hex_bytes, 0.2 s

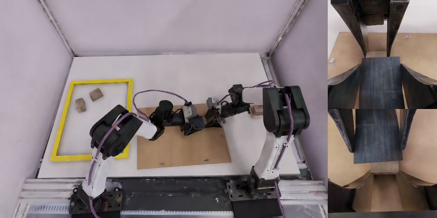R 177 835 422, -87 47 -11, -13 0 99, 38. L 135 805 407, 97 18 13, 13 4 -99, 65. Camera 856, -2 86 51, 100 3 0

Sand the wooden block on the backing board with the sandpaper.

8037F5805800800800FFF7A17F76D98247E07D3B9C
